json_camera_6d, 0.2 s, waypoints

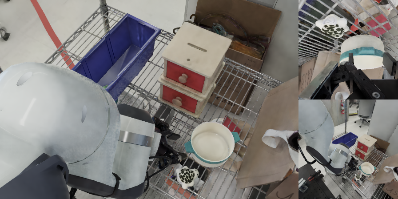R 82 130 893, 69 24 69, -24 -82 52, 54. Camera 907, 0 -53 -85
{"arm": {"position": [0.082, 0.130, 0.893], "rotation": [-0.689, 0.519, 0.506, -0.237, -0.821, 0.519], "gripper": 0.054}}

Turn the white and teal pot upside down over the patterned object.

{"arm": {"position": [0.106, 0.138, 0.923], "rotation": [-0.689, 0.519, 0.505, -0.240, -0.821, 0.518], "gripper": 0.054}}
